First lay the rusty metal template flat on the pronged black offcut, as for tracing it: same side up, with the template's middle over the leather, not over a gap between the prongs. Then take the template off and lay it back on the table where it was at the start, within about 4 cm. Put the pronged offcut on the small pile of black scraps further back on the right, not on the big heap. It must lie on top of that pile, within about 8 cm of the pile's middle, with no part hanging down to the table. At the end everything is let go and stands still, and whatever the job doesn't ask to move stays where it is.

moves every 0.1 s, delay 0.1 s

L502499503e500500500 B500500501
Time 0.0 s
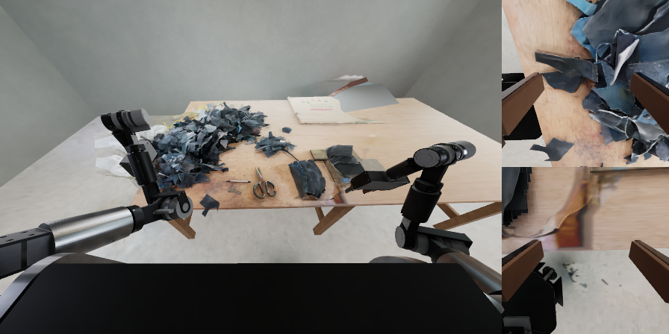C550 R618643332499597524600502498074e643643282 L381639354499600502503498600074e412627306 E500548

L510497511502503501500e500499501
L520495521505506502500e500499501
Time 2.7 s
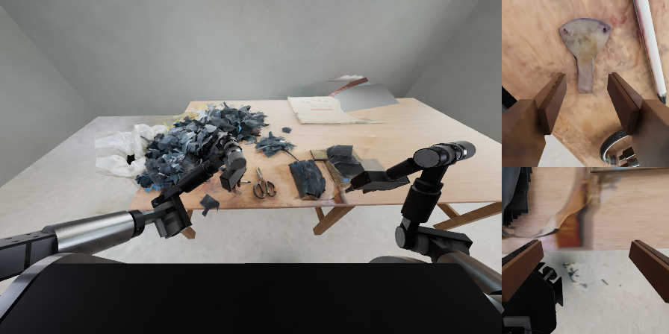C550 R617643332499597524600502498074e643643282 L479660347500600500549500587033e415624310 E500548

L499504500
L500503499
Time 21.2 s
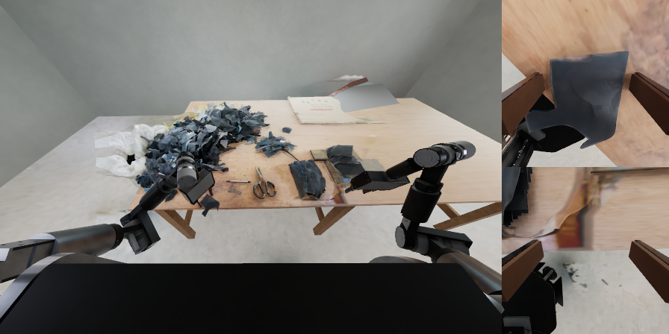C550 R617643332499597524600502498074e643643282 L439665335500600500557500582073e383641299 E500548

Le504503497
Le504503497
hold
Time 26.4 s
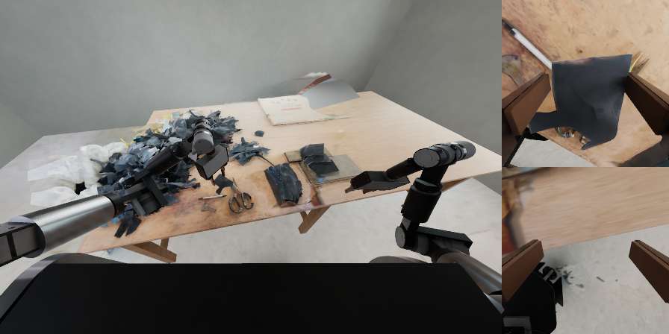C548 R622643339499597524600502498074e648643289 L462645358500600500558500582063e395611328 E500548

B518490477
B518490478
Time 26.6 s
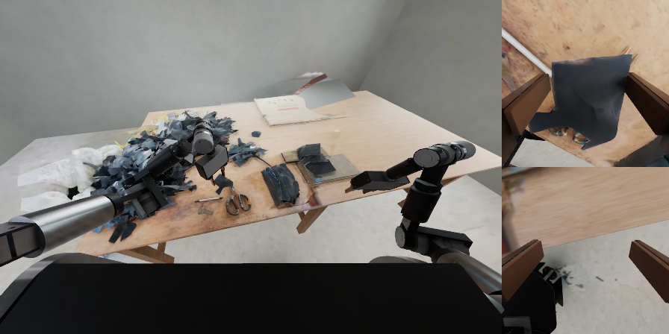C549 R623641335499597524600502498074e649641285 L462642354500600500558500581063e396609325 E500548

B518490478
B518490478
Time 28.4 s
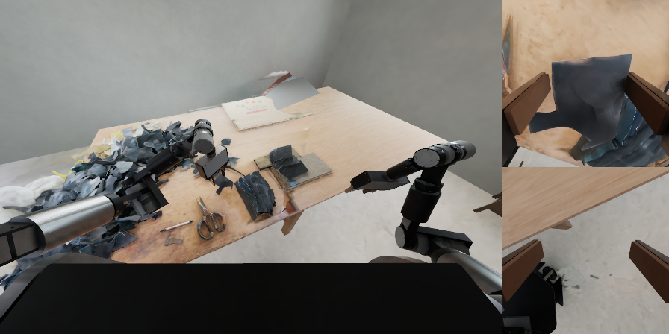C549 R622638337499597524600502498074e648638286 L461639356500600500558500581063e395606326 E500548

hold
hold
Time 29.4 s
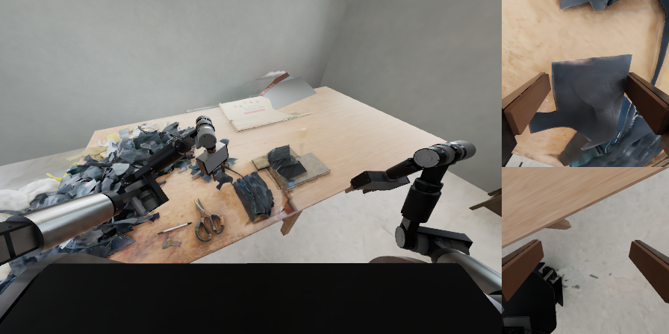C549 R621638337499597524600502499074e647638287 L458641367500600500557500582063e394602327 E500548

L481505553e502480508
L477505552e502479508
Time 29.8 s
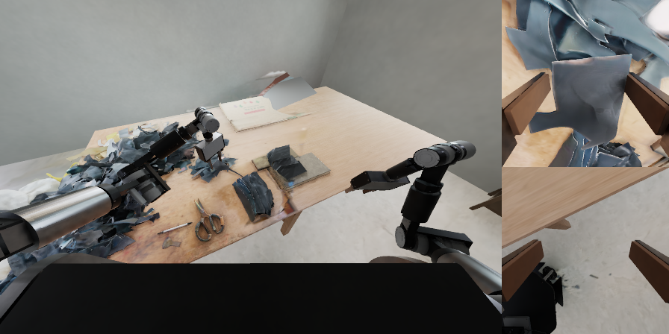C549 R621638337499597524600502499074e647638287 L448643390500600500557500582063e394594330 E500548

L474504534e501483505
L479503524e501487504
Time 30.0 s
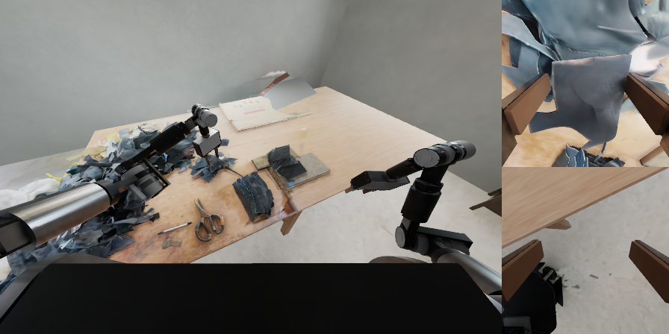C549 R621638337499597524600502499074e647638287 L442645398500600500557500582063e395590331 E500548

L487502513e501493502
L495500505e501497501
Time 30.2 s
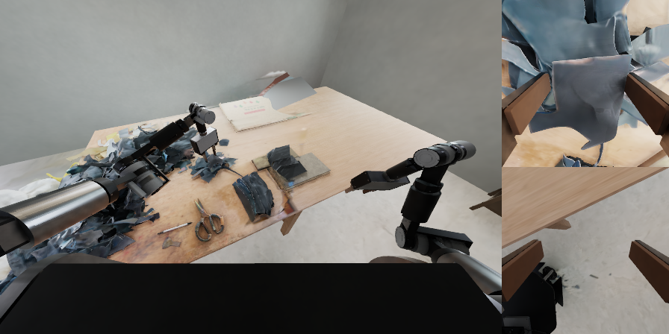C549 R621638337499597524600502499074e647638287 L439645401500600500557500582063e395589332 E500548

hold
hold
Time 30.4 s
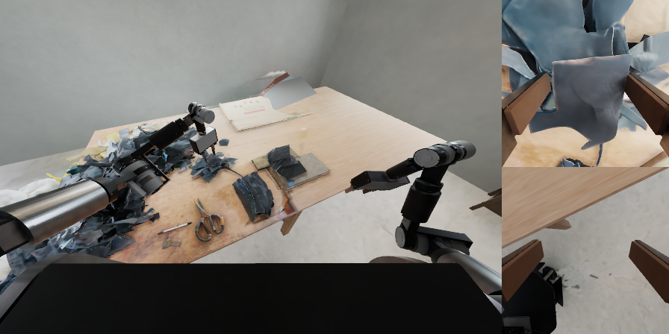C549 R621638337499597524600502499074e647638287 L439645401500600500557500582063e395588332 E500548

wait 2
L500500501
L499501502
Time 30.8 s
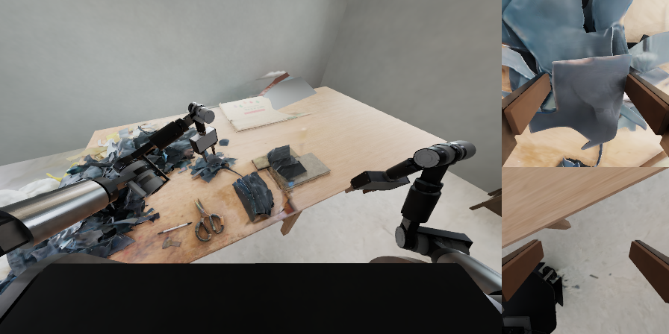C549 R621638337499597524600502499074e647638287 L439645401500600500557500582063e395588332 E500548

L498502503
L499502503
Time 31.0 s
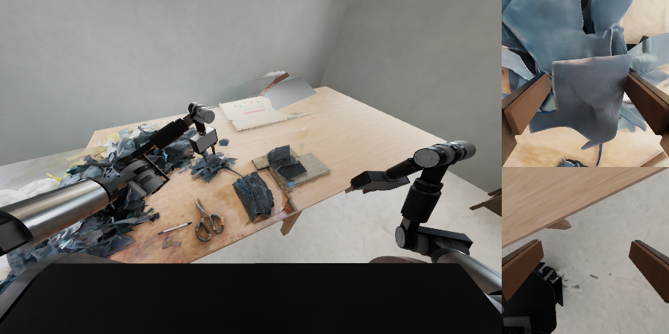C549 R621638337499597524600502499074e647638287 L438646402500600500557500582063e395588332 E500548

L499501502
L499501502
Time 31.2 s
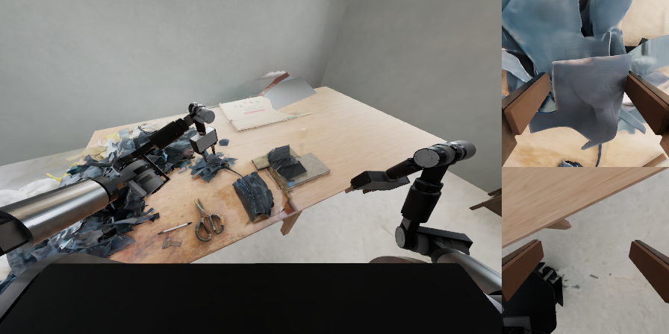C549 R621638337499597524600502499074e647638287 L438646402500600500557500582063e395588332 E500548

L499501502
L499501502
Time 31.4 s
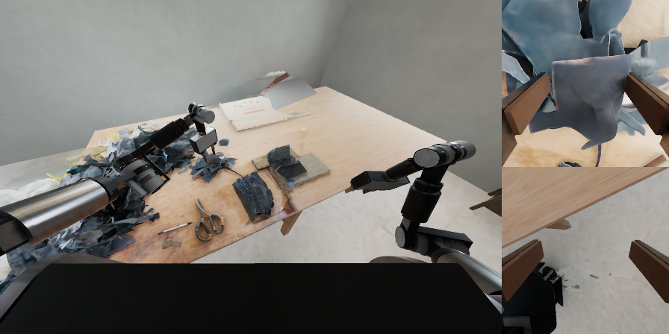C549 R621638337499597524600502499074e647638287 L438647403500600500557500582063e395587332 E500548

hold
L500501500
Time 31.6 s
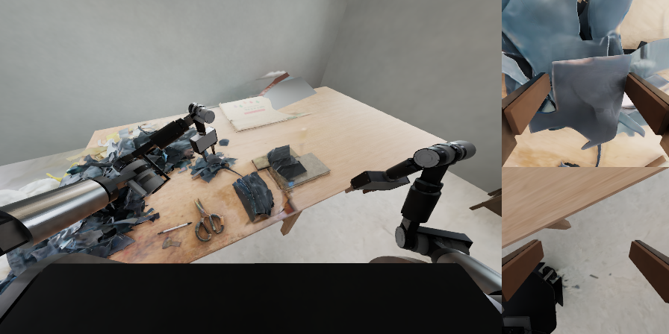C549 R621638337499597524600502499074e647638287 L438647403500600500557500582063e395587332 E500548

L500502500
L500503500e504504498
L500503500e505505498
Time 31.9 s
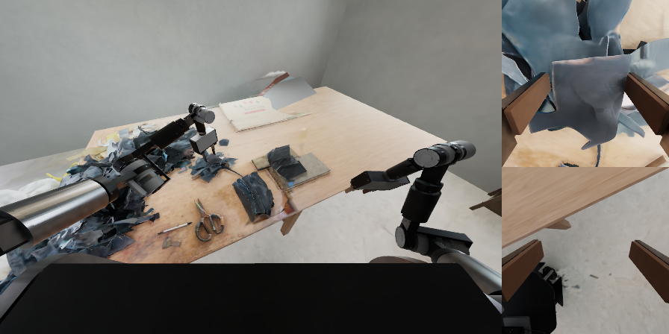C549 R621638337499597524600502499074e647638287 L438647403500600500557500582063e396588332 E500548

L500503500
L500502500
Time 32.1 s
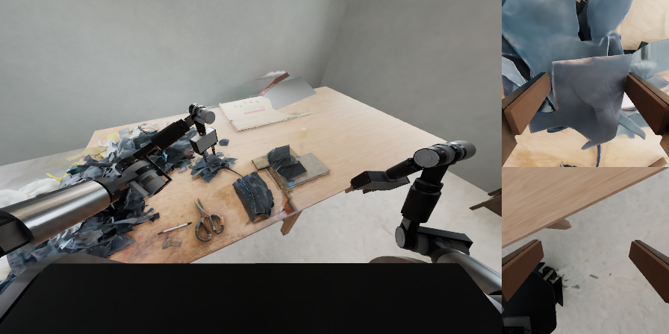C549 R621638337499597524600502499074e647638287 L438648403500600500557500582063e397589331 E500548

L500502500
L500502500
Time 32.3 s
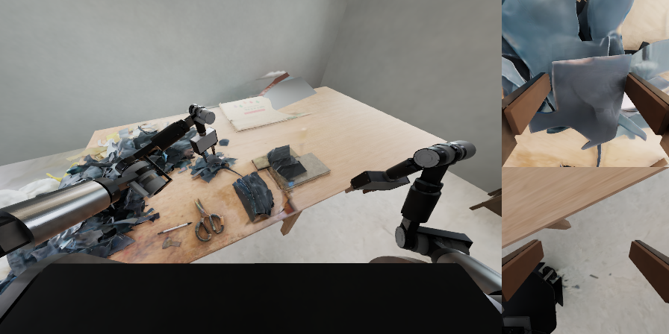C549 R621638337499597524600502499074e647638287 L438648403500600500557500582063e397589331 E500548

hold
hold
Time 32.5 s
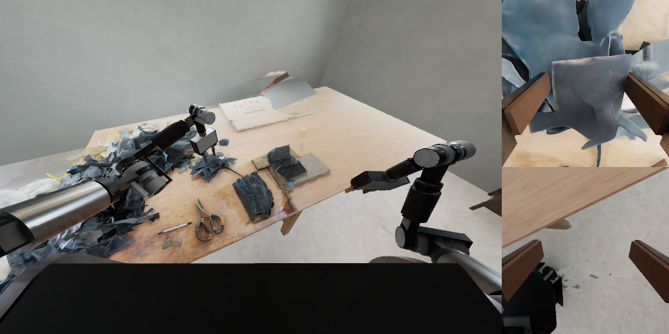C549 R621638337499597524600502499074e647638287 L438648403500600500557500582063e397589331 E500548

hold
hold
L500500500500501500514
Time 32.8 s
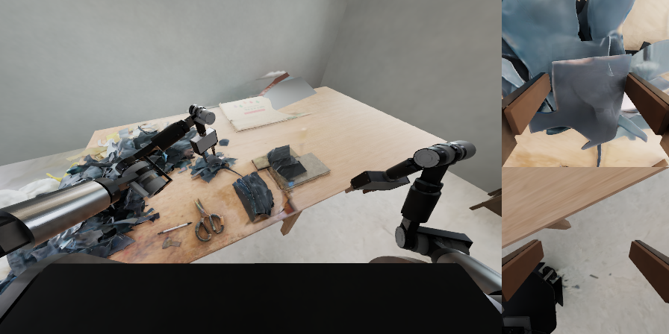C549 R621638337499597524600502499074e647638287 L438649403500600500557500582063e397589331 E500548

L500500500500501500512
L500493500500500500506
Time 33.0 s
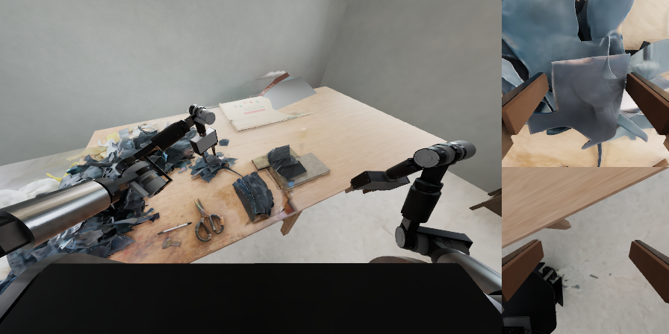C549 R621638337499597524600502499074e647638287 L438649403500600500557500582076e397589331 E500548

L500487500
L500486501
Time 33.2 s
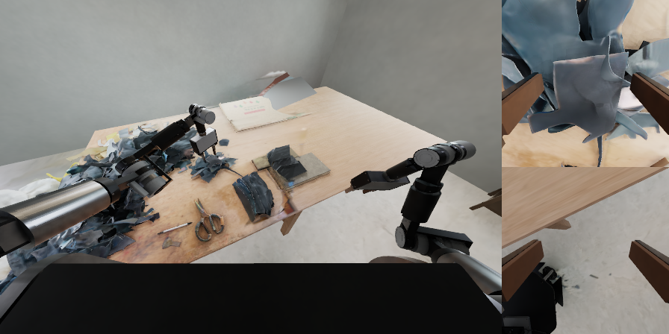C549 R621638337499597524600502499074e647638287 L438646403500600500557500582074e397588332 E500548

L500486500
L500485500
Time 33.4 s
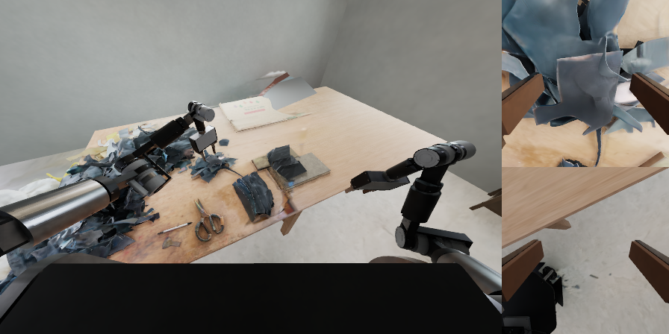C549 R621638337499597524600502499074e647638287 L438643403500600500557500582074e397587332 E500548

L500485501
L500485501
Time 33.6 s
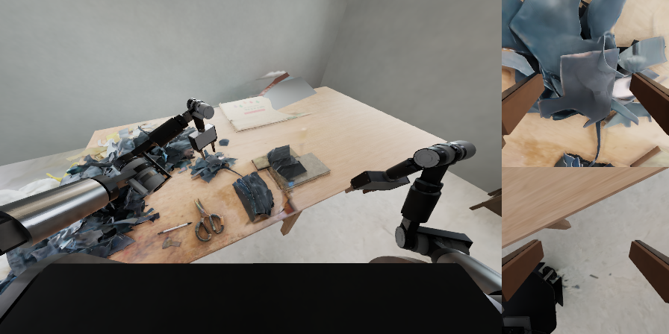C549 R621638337499597524600502499074e647638287 L438640403500600500557500582074e397585332 E500548

L500487501
L501493500
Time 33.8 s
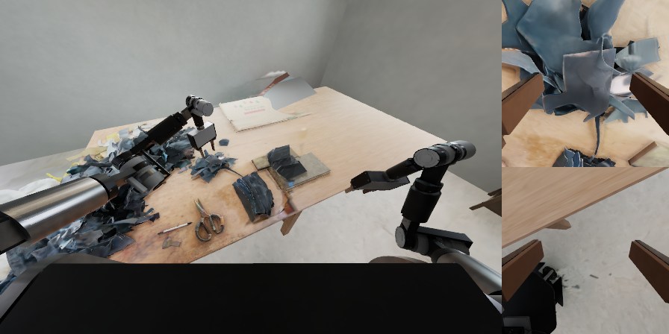C549 R621638337499597524600502499074e647638287 L437638403500600500557500582074e397584333 E500548

L501498500
hold
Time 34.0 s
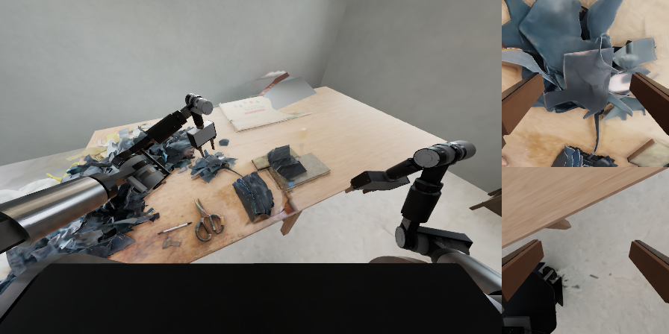C549 R621638337499597524600502499074e647638287 L438637403500600500557500582074e397584333 E500548

hold
hold
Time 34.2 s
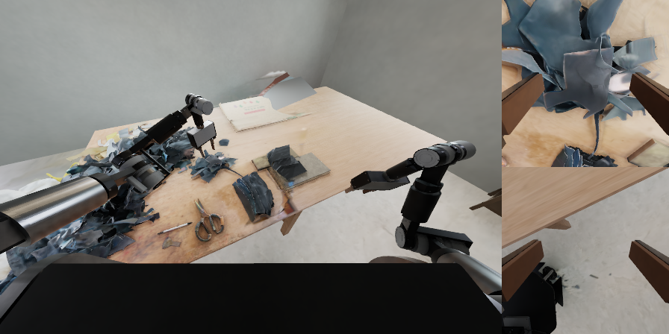C549 R621638337499597524600502499074e647638287 L438637403500600500557500582074e397584333 E500548

hold
hold
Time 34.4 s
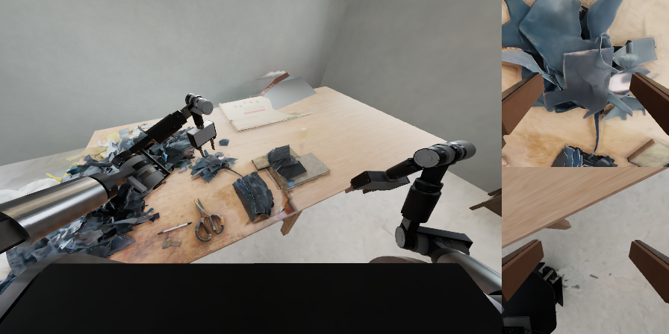C549 R621638337499597524600502499074e647638287 L438637403500600500557500582074e397584333 E500548

hold
hold
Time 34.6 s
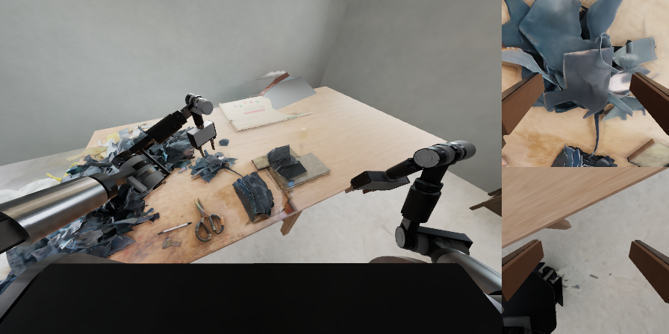C549 R621638337499597524600502499074e647638287 L438637403500600500557500582074e397584333 E500548

hold
hold
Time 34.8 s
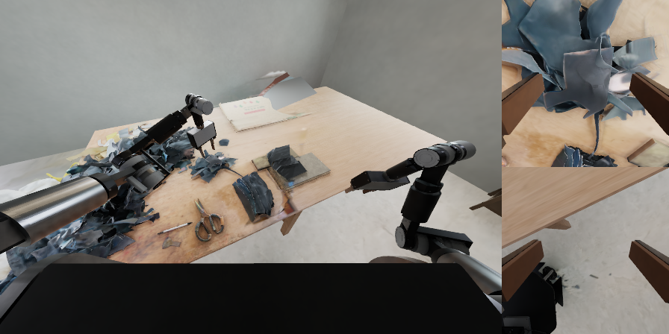C549 R621638337499597524600502499074e647638287 L438637403500600500557500582074e397584333 E500548

hold
hold
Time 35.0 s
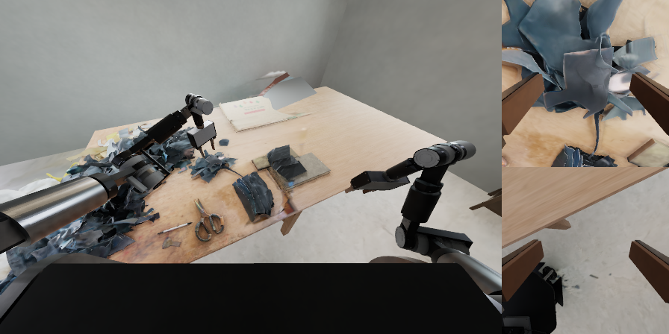C549 R621638337499597524600502499074e647638287 L438637403500600500557500582074e397584333 E500548

hold
